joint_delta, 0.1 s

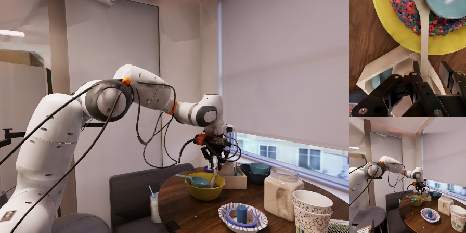R joints -6 18 17 -94 -1 120 -17, 677 121 103, 14 11 -98, -47 88 3, 34. Camera 132 -539 392, 45 89 -6, 89 -45 -1

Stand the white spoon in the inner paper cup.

R510522495508474513513499
